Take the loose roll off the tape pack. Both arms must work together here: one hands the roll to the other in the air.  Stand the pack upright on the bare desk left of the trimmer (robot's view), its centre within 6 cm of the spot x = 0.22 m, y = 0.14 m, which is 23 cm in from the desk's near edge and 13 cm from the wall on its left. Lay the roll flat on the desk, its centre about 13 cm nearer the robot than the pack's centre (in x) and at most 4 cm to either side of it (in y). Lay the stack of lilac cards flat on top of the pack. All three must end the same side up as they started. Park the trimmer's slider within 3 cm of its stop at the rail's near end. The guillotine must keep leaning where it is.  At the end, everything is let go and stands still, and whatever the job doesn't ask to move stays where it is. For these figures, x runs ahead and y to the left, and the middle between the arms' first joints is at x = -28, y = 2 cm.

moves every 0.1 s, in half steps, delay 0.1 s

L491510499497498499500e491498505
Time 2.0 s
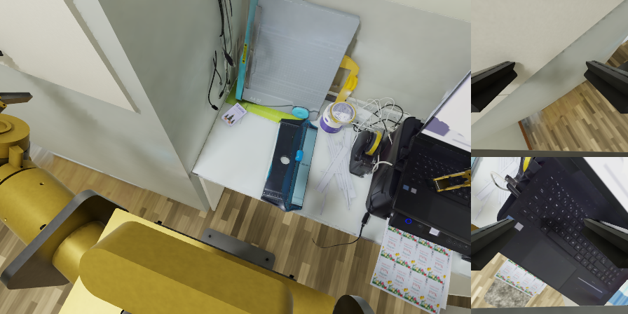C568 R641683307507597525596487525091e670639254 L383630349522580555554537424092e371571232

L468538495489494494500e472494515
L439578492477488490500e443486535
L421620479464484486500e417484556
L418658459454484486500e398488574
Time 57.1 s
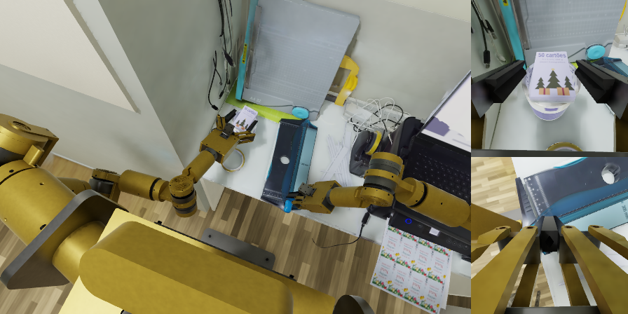C568 R548737307471593522559500580000e642656274 L510717375546543578586500449072e404702310

R524420523501500502523e525430516 L480440460
R540408536502500499540 L478436449
R542406535502500499526 L476432445
R525444525503502501516 L488460464
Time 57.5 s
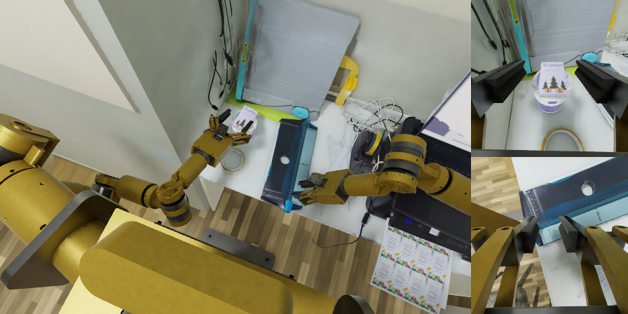C568 R553719311469593521558501581042e646646276 L504704366546543578586501449072e406702306

R508482514 L501488487
R503498501
hold
hold
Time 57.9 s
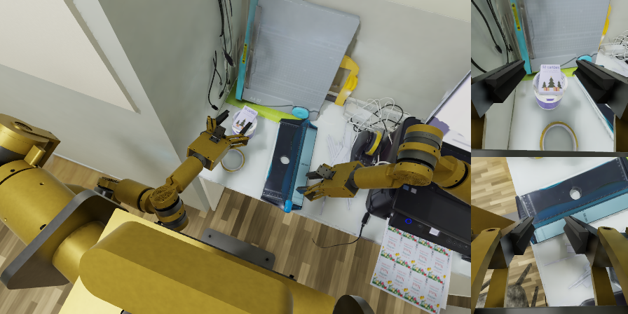C568 R555717313469593522559500581045e648643276 L504702364547542578586500449072e408702304

hold
hold
hold
hold
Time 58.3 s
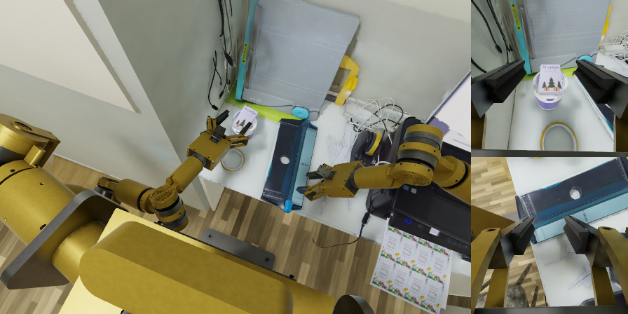C568 R555717313469593522559500581045e648643276 L504702364547542578586500449072e408702304

hold
hold
hold
hold
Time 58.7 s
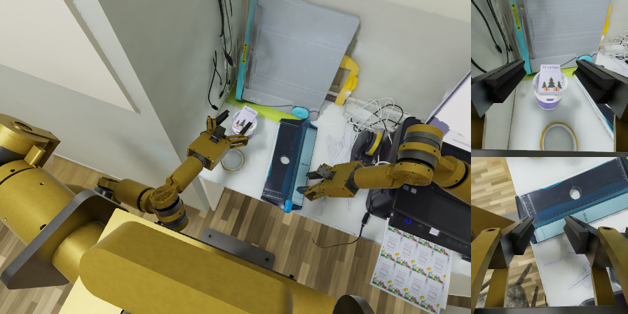C568 R555717313469593522559500581045e648643276 L504702364547542578586500449072e408702304

hold
hold
hold
hold
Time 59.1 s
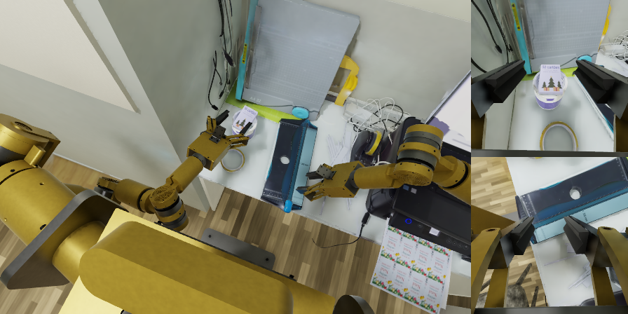C568 R555717313469593522559500581045e648643276 L504702364547542578586500449072e408702304

done
